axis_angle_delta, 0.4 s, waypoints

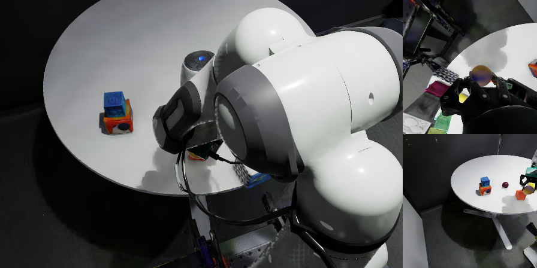R 433 32 111, 0 2 -100, 78 62 1, 56. Camera -75 213 1025, 50 -19 -84, -35 -94 0

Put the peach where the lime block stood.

position: -1.6 1.2 -7.1; rotation: -0.15 -0.02 0.99 5.2; gripper: 1.6
